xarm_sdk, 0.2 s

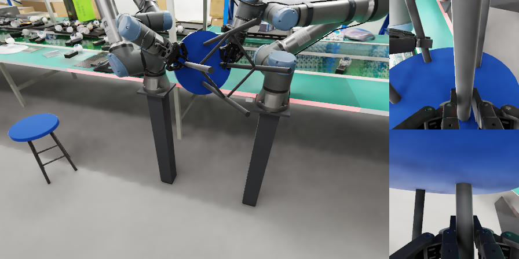R 36 -66 916, -12 25 -96, 63 -73 -26, 21. L -73 93 953, 65 -46 -61, -49 36 -79, 20. Camera -962 -248 1304, 75 26 -61, 32 -95 -2
right.set_servo_cartesian([35.5, -65.8, 915.7, -164.7, -4.0, 39.6])
right.set_gripper_position(205)
left.set_servo_cartesian([-72.6, 92.8, 953.0, -127.4, 0.6, -126.0])
left.set_gripper_position(193)

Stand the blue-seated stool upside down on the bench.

right.set_servo_cartesian([48.2, -76.1, 950.4, -158.4, -1.7, 36.9])
right.set_gripper_position(4)
left.set_servo_cartesian([-46.6, 82.4, 1006.5, -133.6, -0.6, -129.0])
left.set_gripper_position(0)
